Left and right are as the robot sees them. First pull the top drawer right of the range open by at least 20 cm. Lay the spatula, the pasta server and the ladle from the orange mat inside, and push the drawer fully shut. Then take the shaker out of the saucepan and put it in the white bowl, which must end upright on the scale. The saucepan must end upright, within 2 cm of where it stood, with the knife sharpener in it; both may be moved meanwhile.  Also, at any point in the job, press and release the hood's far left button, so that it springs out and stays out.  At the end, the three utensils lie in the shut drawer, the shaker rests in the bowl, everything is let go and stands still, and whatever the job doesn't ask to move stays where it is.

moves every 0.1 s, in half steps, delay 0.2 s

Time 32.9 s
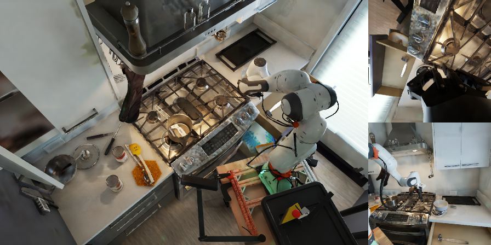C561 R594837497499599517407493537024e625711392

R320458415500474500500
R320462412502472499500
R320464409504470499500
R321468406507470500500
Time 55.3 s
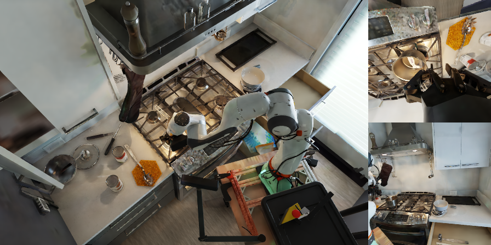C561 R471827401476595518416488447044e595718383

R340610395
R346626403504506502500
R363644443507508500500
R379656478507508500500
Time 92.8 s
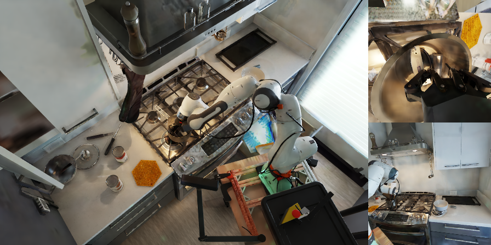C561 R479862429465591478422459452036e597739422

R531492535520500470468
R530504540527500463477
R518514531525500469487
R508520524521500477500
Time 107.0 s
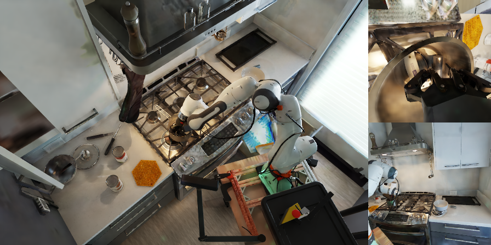C561 R481865429465591477422459452039e596739421

R497512502
R498510504
R498508504
R500508503
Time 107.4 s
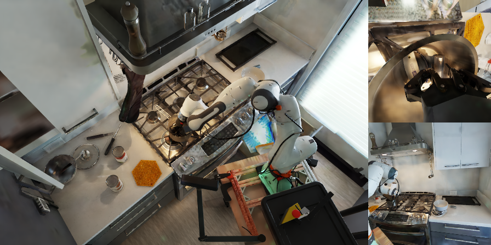C561 R481866429465591477422458453039e595740421

R500508503
R500508503
R500506503
hold
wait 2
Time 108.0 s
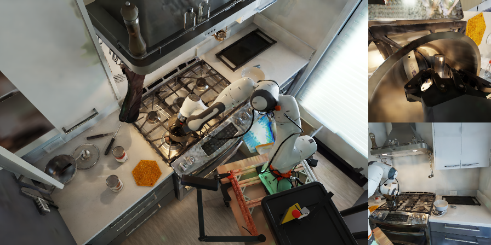C561 R480867429466591478422459452039e594740421

hold
R502500499500500500461
R502500499500500500461
R502500499500500500464
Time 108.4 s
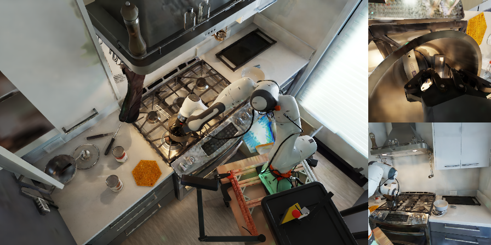C561 R480867429466591479422460452038e594741421

R503498500500500500470
R503498500500500500470
R503498500500500500470
hold
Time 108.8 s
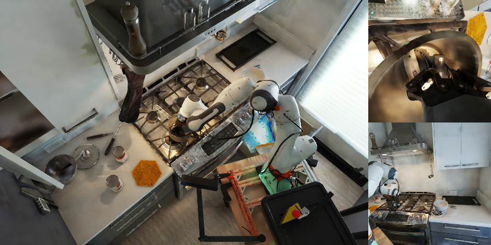C561 R480867429466591479422460452031e594740421

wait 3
R509480506
R517460510
R525434514502500496490
R535410517506500491490
R547376513512498479490
R555350507516498471490
R562322506518500464490
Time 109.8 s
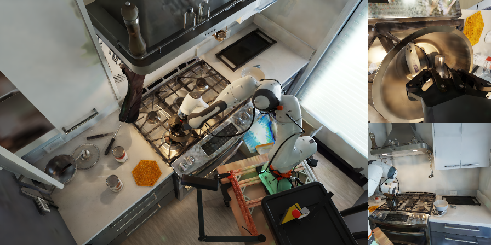C561 R480862432465591480422459452031e596739421

R564304512521500462490
R588330542521510464490
R610362570517518470490
R636422599513528478490
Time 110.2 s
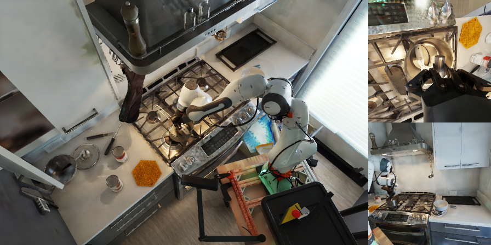C561 R487838435479597488417476449031e602724408

R651468617508532481490
R659498621505534486490
R660508615502534489490
R654506610502534489490
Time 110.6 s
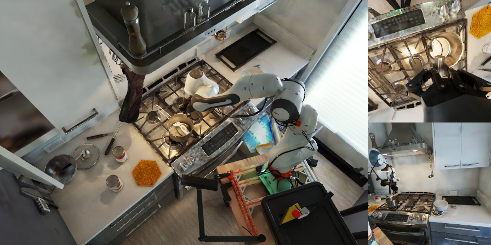C561 R503825451489599499409489459031e608717398

R646500606503534490490
R642496604504532492490
R642496604505532494490
R644496603507532492490
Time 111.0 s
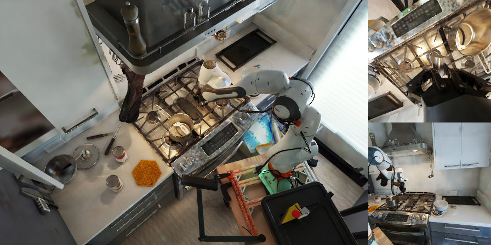C561 R526828472494600502403495477031e614715399

R645498604507534492490
R643498605505522494490
R640498605505510496490
R639500606
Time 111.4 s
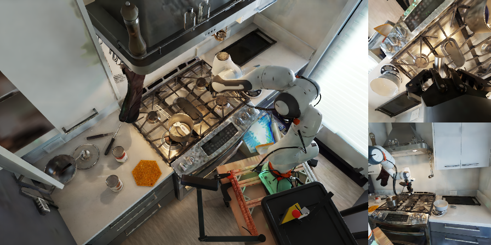C561 R545828488498600505400498492030e617715400

R637500610503494500490
R635504614503490500490
R633508615502488503490
R631514617502486503490
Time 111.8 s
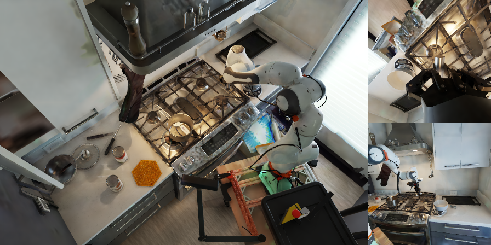C561 R571828506501600509400501500030e622716404

R630520618501486502490
R620530615500488503490
R611538612500488503490
R599550606500490503490
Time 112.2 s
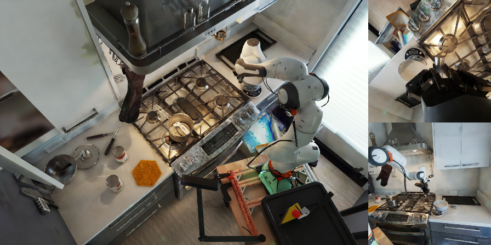C561 R594830523501599511400502497030e627719411

R591556602500490503490
R584564600500490503490
R581570599500492503490
R552552573500492503490
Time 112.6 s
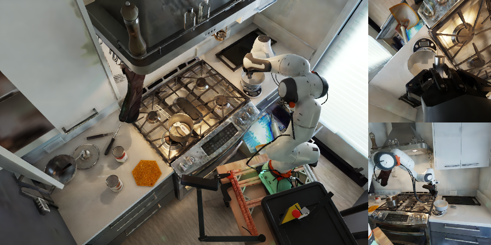C561 R612836536501599511400502496030e632726421

R525532551500492503490
R501512529500492503490
R492498516501492502490
R492494509501492502490
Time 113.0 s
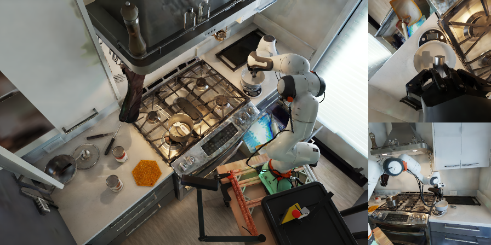C561 R621844546500599510400501496030e635734429

R491494504498492501490
R492498503498494501490
R496500501
R498504497
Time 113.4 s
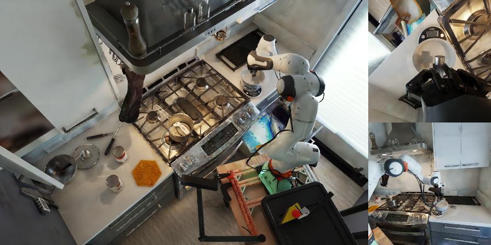C561 R621844547500599512400501493030e635734430

R499504496
R499502496
hold
hold
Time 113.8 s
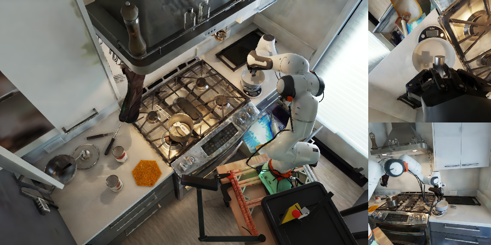C561 R620844547500599511400501492030e635735430

hold
hold
hold
hold
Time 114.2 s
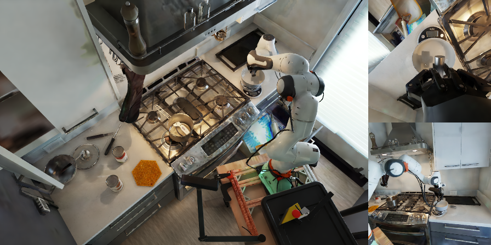C561 R620844547500599510400501492030e635735430

R506532498
R513562498
R519590498501504502490
R525606504
R522594506504504499490
R519576506504504499490
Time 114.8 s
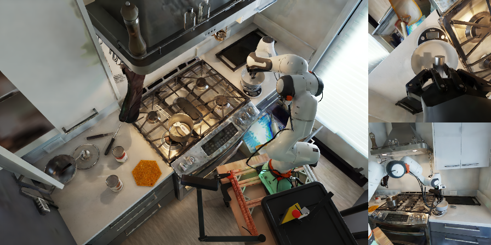C561 R621849546499600508400500492030e636737432

R513554508506502498490
R508538511506502498490
R507522512508500497490
R507510512508500497490
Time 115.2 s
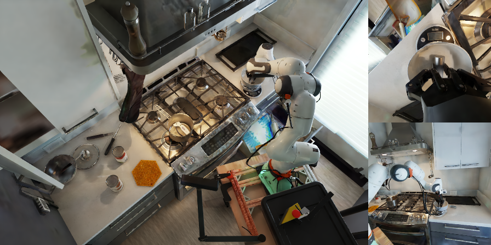C561 R623864546499600507400499494030e637743436

R507504512508500497490
R507500512508500497490
R508500511508500497490
R508500511508500497490
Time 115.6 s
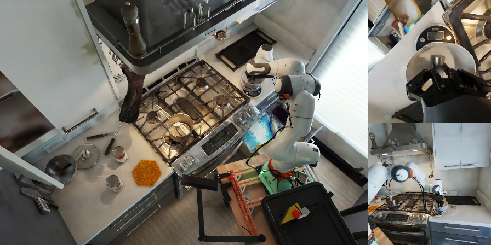C561 R623865546498600507400499494030e637744437

R508502507505500496490
R506504501
R502504499
R499502496
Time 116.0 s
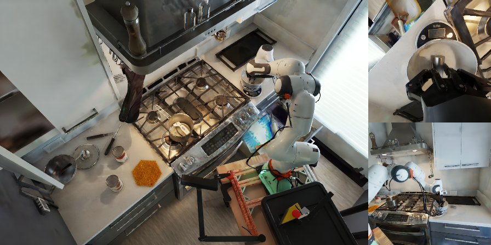C561 R624865547498600510400499494030e637744437

R499500496
R499500496
R500498497
R500498497
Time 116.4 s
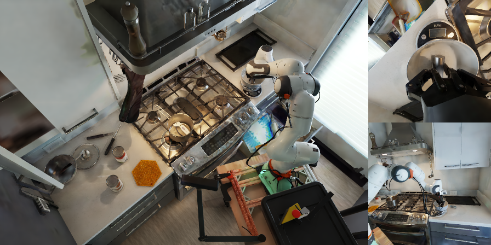C561 R624866547499599510400500493030e637744437

R500496497
R500496497
R500496497
R500496497
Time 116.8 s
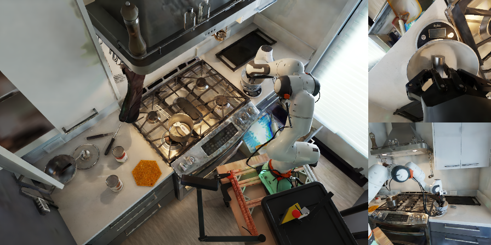C561 R624866547500599510400500494030e637744437

R500496497500500500516
R500496497500500500516
R500496497500500500516
R500498497500500500509
hold
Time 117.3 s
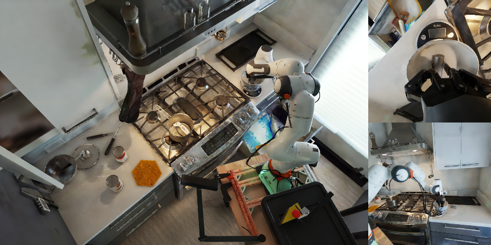C561 R624866547500599510400500494042e636744437

hold
hold
hold
hold
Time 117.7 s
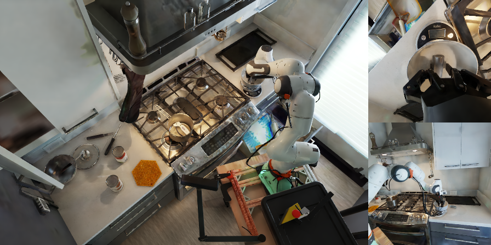C561 R624865547500599510400500494047e636744437

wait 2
R500450493
R499400486
R497356472
R492332456
R485322436502498503495
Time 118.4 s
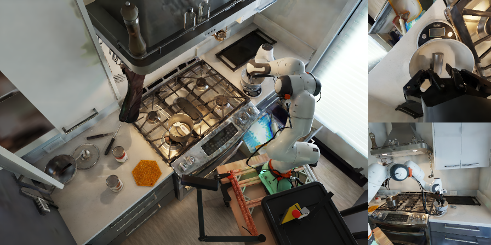C561 R624862548500599512400501494047e636742436

R477326422509496508495
R471332407517492510488
R470336395523488511493
R467338392530484510487
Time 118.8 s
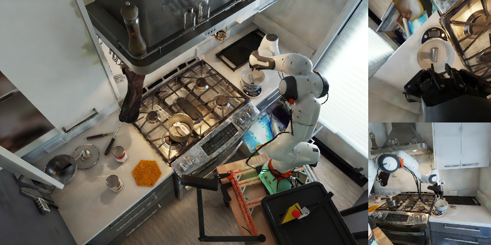C561 R622833544501598518400502494041e635727421

R467340388534482509494
R467342388536482508488
R467342388538484507493
R464342392538484504488
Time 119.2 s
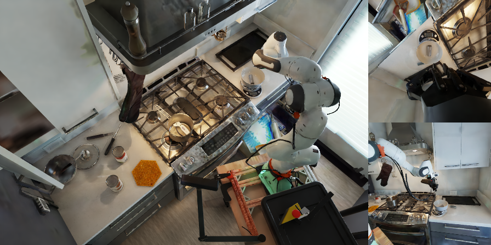C561 R617808532495594533401498489027e632713398

R458342394538484504494
R446344398539482506488
R436346401539482506493
R427348402542480506488
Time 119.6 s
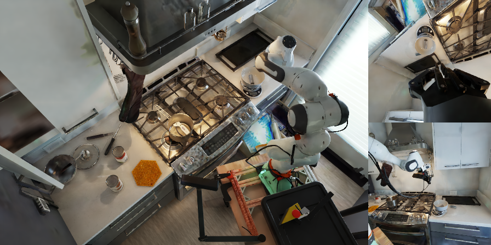C561 R613784518490586550401498483013e628707370

R421350404542480506493
R412356406540478510495
R405360406537476513500
R398364409536474515500
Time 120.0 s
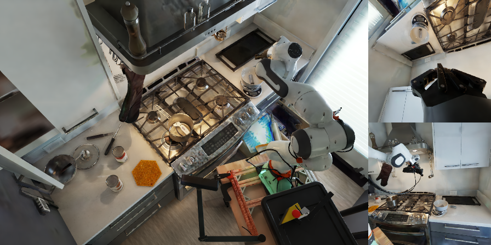C561 R603761504484574566403499477000e627710346

R392366411536474515500
R384372414535474517500
R375378416535474517500
R366382417535474517500
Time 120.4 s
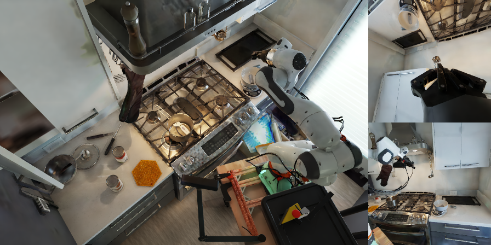C561 R589740491472558576406497467000e632717329

R360386419534474515500
R356388420534474515500
R353390420534476515500
R352388421532476516500
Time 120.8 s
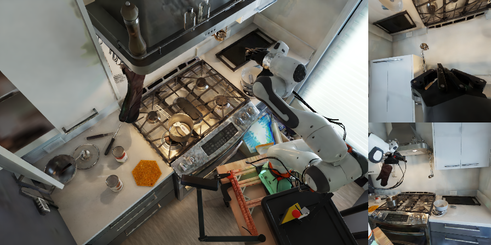C561 R572722478458541581410495456000e639721321

R349386421530476517500
R347382422530476517500
R344378424530476517500
R340378425530476517500
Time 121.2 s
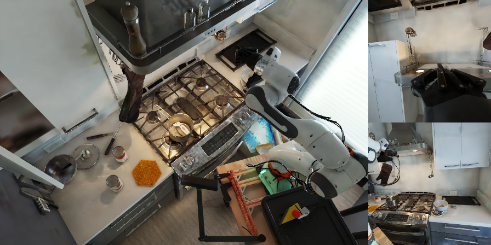C561 R556709467449525582415497448000e643723319

R336380430529474519500
R373414457520480513500
R411448484509486508500
R444472505501492504500
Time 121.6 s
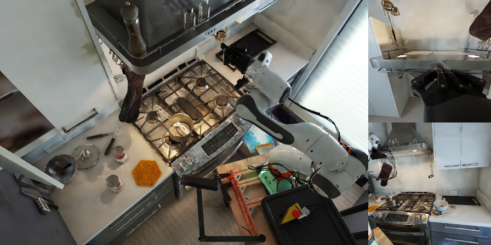C561 R536691451439503579421501438000e642722321

R458482511498494501500
R462486506498494501500
R464486505498494501500
R468488504
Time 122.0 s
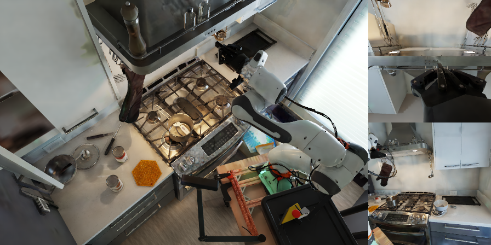C561 R531687450437500577423501437000e641720324

R475490503
R488492504
R497496502
hold
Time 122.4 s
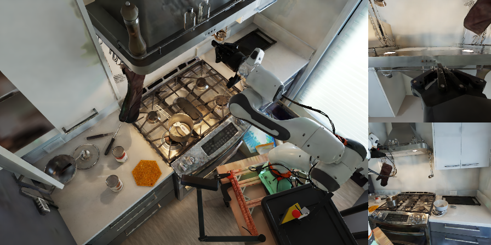C561 R527686451435500576424499435000e640718327

R506500498
R506502498
R506502498
R506502498
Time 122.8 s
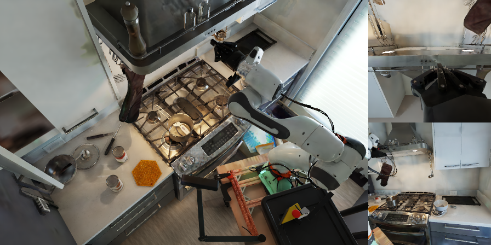C561 R526685451434500575425500434000e639717328

R505502496
R505502496
R506502498
R506504498
R504504499
R504506499
R503504500
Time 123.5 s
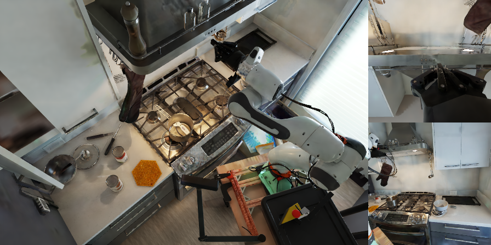C561 R526685451434499575425500434000e639717328

R503504500
hold
hold
hold
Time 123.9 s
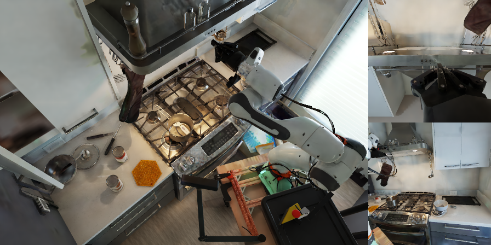C561 R526686451435500576424500435000e640718327

hold
R491500522
R482502543
R472502553
R464498559
R459490553
R459486545
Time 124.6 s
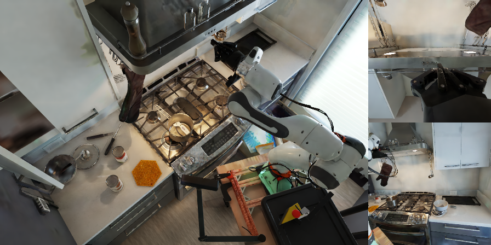C561 R526688454435501576424499435000e639716329

R459484538
R458484534506498498500
R466484525506498498500
R472484519506498498500
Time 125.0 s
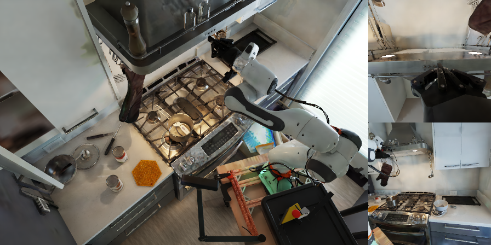C561 R523688459435501576424498435000e636714335

R478484514506498498500
R482486509506498498500
R483486508
R483488508
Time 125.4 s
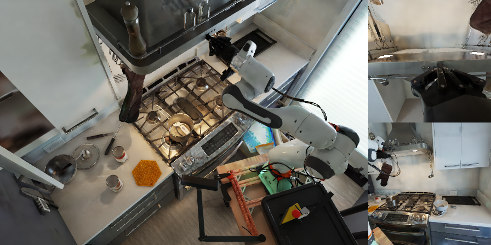C561 R521688461435501576424498435000e634713337

R484490509
R487494510
R489496508
R489496508
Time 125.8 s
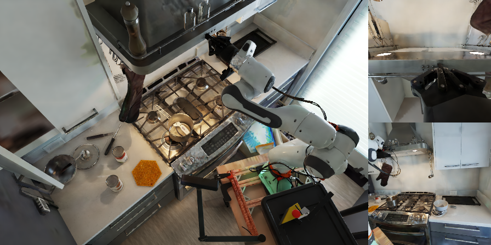C561 R520687461435500576424500435000e634712338

R489496508
R489496508
R489496508
R489496508
R489496508
R489496508
R489496508
R489496508
R497496500
R507496490
R520496473498500501514
R535496457498500501506
R557500433498500501540
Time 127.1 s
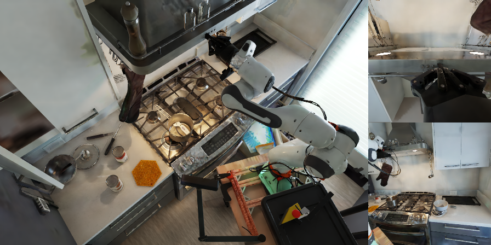C561 R520686461435499576424501435002e634713337

R579508412497500500540
R572518422494500499540
R559526441492500499540
R543530463490500500532
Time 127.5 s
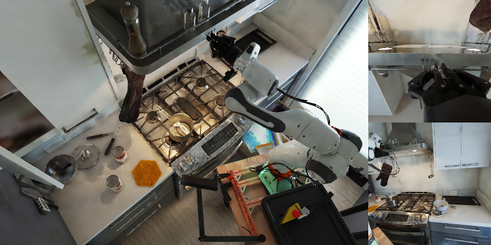C561 R524683455435496576424502435024e637715333

R530532480488498501522
R523530488488498501513
R519526488488498501500
R516520488491498502500
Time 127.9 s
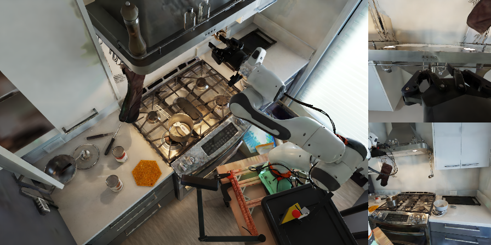C561 R528683450435497576424503435058e641718327

R512510486494498502500
R507506490
R504502495
hold
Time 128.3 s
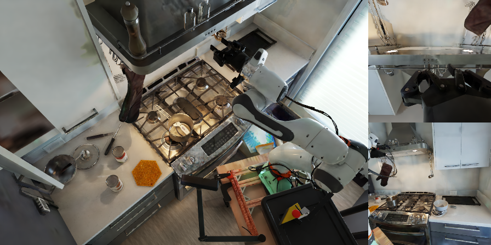C561 R530686450435499576424501435060e643719326

R498498504
R496498505
R495498504
R495498504
R495498504
R495498504
R495496504
R497496502
R497494502
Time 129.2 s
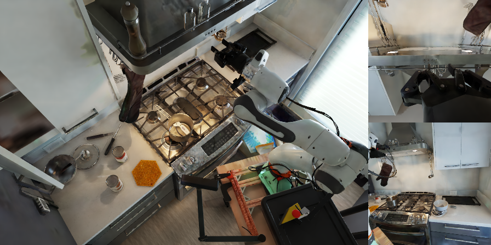C561 R531687449434500575425500434060e644719325

R497494502
R498494501
R498496501
hold
hold
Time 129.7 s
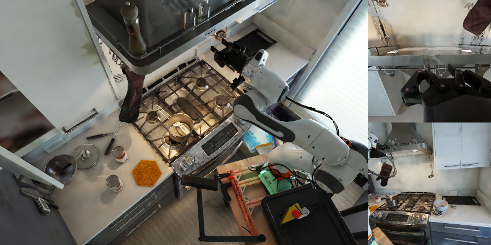C561 R531686449434500575425499434060e644719326

hold
hold
hold
hold
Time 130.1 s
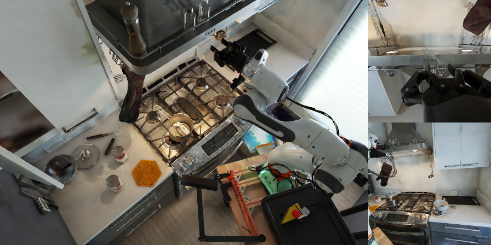C561 R530686449434500575425499434060e644719326

hold
hold
hold
hold
